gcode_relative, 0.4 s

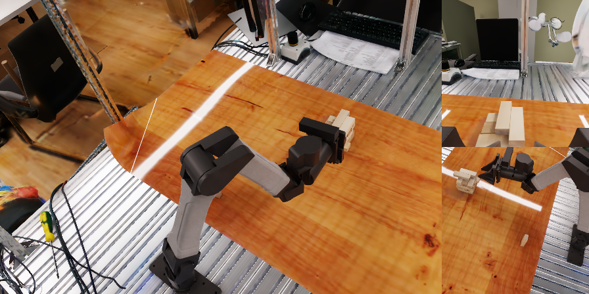R 522 -122 91, 99 10 -7, 10 -99 0, 43. Camera -165 -516 1002, 41 53 -74, 63 -76 -19

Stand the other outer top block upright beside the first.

G91 G1 X21.0 Y-0.5 Z-4.2 A0.3 B-0.5 C0.2 S42.1
